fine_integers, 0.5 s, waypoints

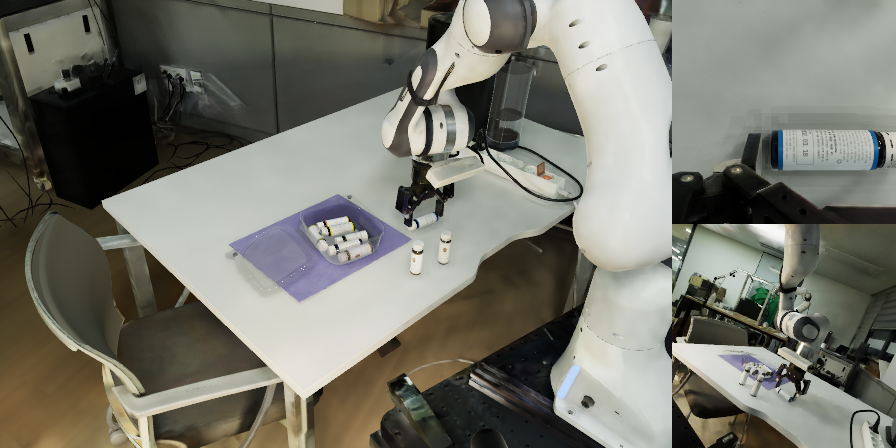R 574 -132 15, -6 3 -100, 3 100 2, 88. Camera -307 679 836, 69 -44 -58, -54 -84 0
57364,-13191,1494,-431,-30854,-377,8767

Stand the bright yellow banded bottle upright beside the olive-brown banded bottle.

58302,-11068,7238,-4648,-31242,778,8800
